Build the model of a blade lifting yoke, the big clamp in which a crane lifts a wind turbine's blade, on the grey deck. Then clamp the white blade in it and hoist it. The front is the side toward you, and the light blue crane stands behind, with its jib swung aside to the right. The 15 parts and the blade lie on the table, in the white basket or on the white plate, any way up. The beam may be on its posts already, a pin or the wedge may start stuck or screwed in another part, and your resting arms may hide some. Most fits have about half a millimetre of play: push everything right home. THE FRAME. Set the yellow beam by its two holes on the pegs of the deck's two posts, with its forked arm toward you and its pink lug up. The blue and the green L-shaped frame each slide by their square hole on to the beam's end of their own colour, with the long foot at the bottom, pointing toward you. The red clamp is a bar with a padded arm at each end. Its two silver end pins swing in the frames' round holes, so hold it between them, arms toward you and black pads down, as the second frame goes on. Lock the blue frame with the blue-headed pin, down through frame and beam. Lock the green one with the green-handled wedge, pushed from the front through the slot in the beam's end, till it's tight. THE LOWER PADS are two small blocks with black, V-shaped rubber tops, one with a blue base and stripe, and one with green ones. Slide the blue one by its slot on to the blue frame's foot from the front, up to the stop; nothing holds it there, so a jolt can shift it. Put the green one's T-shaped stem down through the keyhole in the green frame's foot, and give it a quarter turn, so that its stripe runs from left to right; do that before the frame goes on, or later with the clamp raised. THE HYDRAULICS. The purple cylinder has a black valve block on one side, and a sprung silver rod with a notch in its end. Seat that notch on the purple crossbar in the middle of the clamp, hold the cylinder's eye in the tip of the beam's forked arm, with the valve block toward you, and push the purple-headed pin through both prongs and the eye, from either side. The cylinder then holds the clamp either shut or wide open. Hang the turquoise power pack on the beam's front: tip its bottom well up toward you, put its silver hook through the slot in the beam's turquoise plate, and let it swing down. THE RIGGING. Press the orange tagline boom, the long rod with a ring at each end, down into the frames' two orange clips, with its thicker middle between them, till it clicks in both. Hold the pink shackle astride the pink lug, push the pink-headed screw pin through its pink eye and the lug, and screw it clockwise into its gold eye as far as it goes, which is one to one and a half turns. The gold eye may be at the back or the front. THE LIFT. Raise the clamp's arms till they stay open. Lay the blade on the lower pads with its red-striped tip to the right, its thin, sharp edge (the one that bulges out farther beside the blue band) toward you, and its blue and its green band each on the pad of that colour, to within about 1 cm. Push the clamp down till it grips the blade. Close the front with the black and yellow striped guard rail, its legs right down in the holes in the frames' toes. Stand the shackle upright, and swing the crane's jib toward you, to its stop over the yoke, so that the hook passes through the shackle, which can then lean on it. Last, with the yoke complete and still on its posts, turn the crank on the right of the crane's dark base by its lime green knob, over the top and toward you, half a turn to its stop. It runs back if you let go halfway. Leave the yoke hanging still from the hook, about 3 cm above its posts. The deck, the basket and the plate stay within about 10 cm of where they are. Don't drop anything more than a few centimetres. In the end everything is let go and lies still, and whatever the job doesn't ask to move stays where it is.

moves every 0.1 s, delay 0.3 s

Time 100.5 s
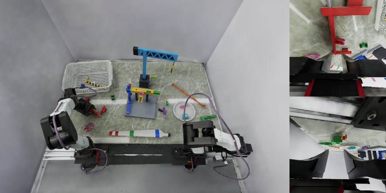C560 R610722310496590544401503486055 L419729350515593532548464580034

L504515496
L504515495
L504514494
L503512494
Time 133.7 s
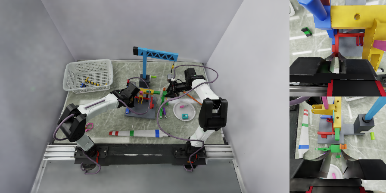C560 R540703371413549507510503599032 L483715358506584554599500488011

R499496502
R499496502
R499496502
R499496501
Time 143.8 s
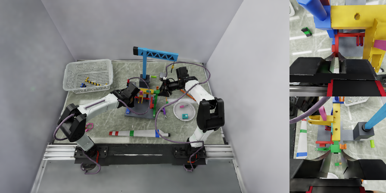C560 R529702373413549508511502599032 L483715358506584554599500488011

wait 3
R496500500
R493500499
R491499500
R488499500
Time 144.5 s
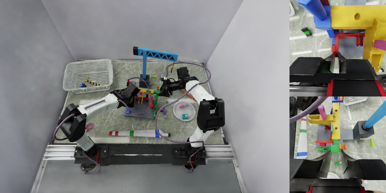C560 R530702373413549509512503599032 L483715358506584554599500488011

R486499500501499500490
R485499500
R483499500
R480499500
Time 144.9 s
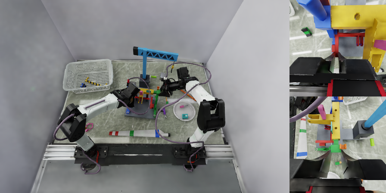C560 R530702373414550510513502599032 L483715358506584554599500488011

R479498501501497502490
R500500500500500500490
hold
hold
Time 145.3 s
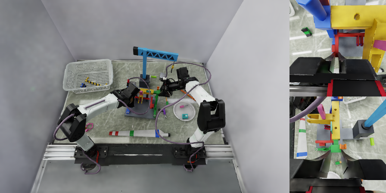C560 R530702373415551511514502599032 L483715358506584554599500488011

R497500499
R499500499
R502500499500498502490
R504500500
R504500500500498502490
R504500500
hold
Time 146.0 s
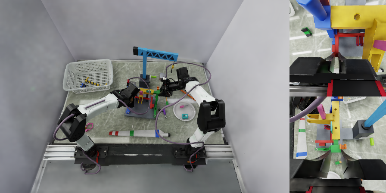C560 R530702373415551511513501599032 L483715358506584554599500488011

R500499500499498502490
R499499500499499502490
R499499500499499502490
hold
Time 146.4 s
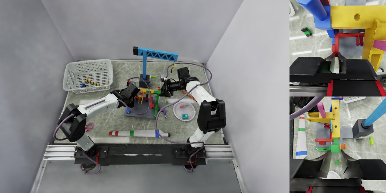C560 R531702373415551511513501599032 L483715358506584554599500488011

R498499500
R498499501
R497499501
R497499501
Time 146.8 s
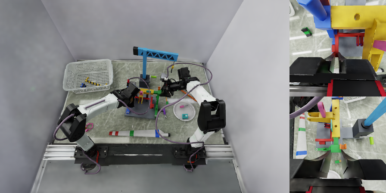C560 R532702373415551511513501599032 L483715358506584554599500488011

R498500501
R498499501
R498499501
R498499500
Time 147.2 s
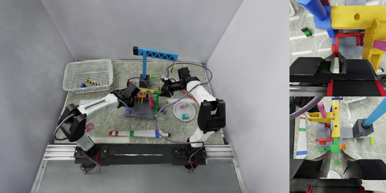C560 R532702373414551510513502599032 L483715358506584554599500488011

R495499501
R492499501500499501490
R491498501
R489498502500499502490
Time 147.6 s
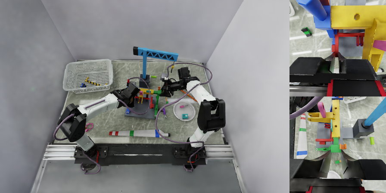C560 R532702373414550510513502599032 L483715358506584554599500488011

R487498502
R486498502
R484498502
R481497502501498502490
R500500500500500500490
hold
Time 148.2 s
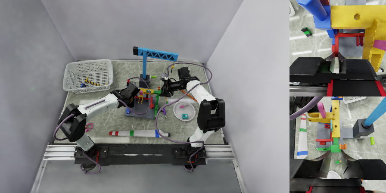C560 R532702373414550510513503599032 L483715358506584554599500488011

hold
R498500499
R500500499
R503500500501499501490
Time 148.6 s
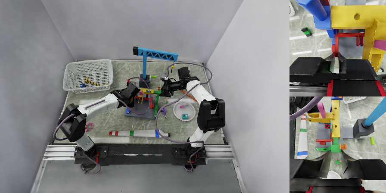C560 R532702373414550510513503599032 L483715358506584554599500488011

R505500500
R505499500501498501490
R505500500
R505500500
R505500500
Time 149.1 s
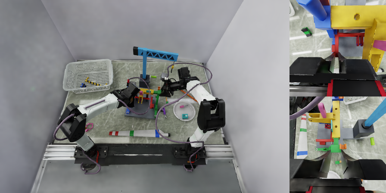C560 R532702373413549509512503599032 L483715358506584554599500488011

R505500500
R505500500
R504501500
R504501500
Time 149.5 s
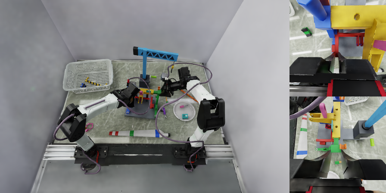C560 R532702373413549508510502599032 L483715358506584554599500488011

R503501500
R503501500
R502501500
hold
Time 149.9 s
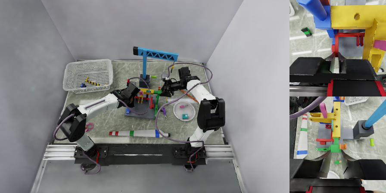C560 R532702373413548508510502599032 L483715358506584554599500488011

hold
hold
hold
R497500500
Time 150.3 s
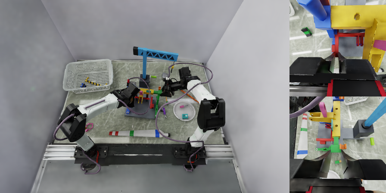C560 R533702373413548508511503599032 L483715358506584554599500488011

R494500501
R493500501
R490500501
R489499502
R489499502
R486499502
R483498502
R483498502503499500490
R500500500500500500490
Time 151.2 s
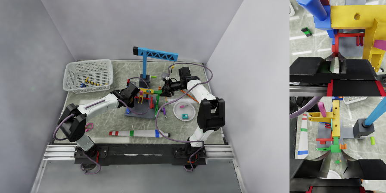C560 R533702373413549508512504599032 L483715358506584554599500488011

hold
hold
R497500499
R495498499501498501490
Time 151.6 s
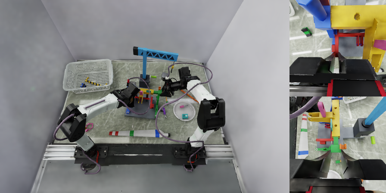C560 R533702373414550509513505599032 L483715358506584554599500488011

R493496499503497502490
R491496499503496503490
R489495499504496503490
R487495500503496503490
R485495501503497503490
R485495501503497503490
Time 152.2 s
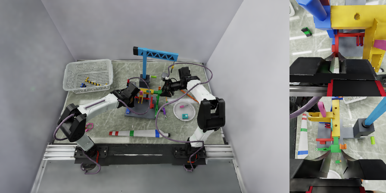C560 R533702373414550509512504599032 L483715358506584554599500488011

R482495501503497503490
R480495501503497503490
R483496501502498503490
R483496501502498502490
R482497501502498502490
R483497501502498502490
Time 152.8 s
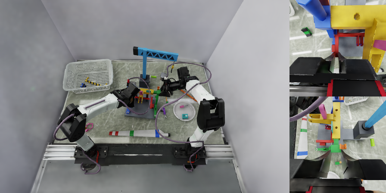C560 R530702373413549508511503599032 L483715358506584554599500488011

R481497501502498503490
R481497501502498503490
R482497501502498503490
R480497500502497503490
